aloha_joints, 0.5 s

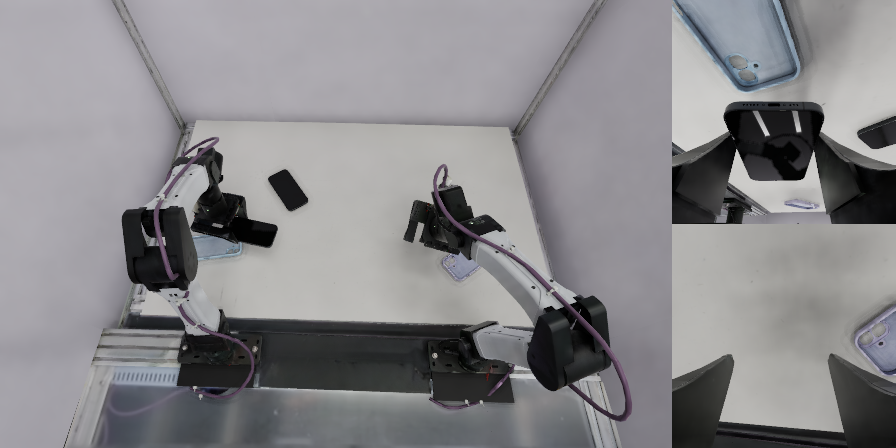R joints 21 71 48 -34 5 31, 270 -196 109, 54 12 -83, -14 -96 -23, 89. L joints 4 100 73 -62 -1 -75, 304 300 78, -1 2 -100, 98 -20 -1, 72. Camera -168 14 949, 49 2 -87, 3 -100 0
[0.066, 1.746, 1.276, -1.077, -0.013, -1.302, 0.79, 0.371, 1.234, 0.834, -0.596, 0.083, 0.548, 0.99]

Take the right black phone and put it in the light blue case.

[0.214, 1.722, 1.215, -1.041, -0.001, -1.296, 0.61, 0.122, 1.318, 0.852, -0.703, 0.014, 0.598, 1.00]
